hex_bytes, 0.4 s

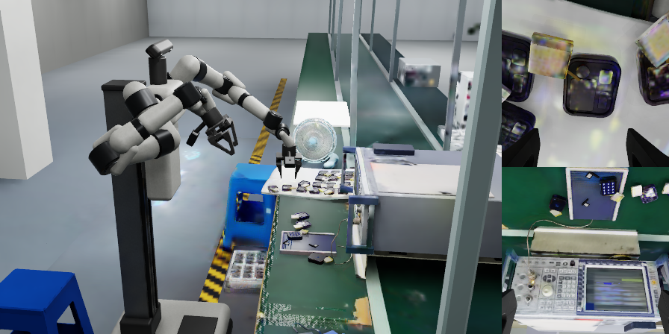R -56 490 1525, 56 83 -5, 8 1 100, 89. L 154 766 1996, 0 100 0, -100 0 3, 54. Camera 828, 0 34 94, 100 0 0

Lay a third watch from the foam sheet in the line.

80080080080080080001D83780687A7ED7FA8A9627
